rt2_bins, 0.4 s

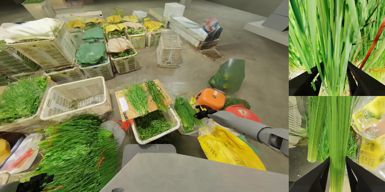R 473 -541 278, 28 15 -95, 42 -91 -1, 43. L -59 814 292, -3 9 -100, -95 -30 0, 53. Base. Camera 162 59 1176, 54 -1 -84, 0 -100 1

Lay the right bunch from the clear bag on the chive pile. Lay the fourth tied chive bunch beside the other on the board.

0 129 125 146 127 125 128 160 138 125 164 113 131 141 135 128 128 128
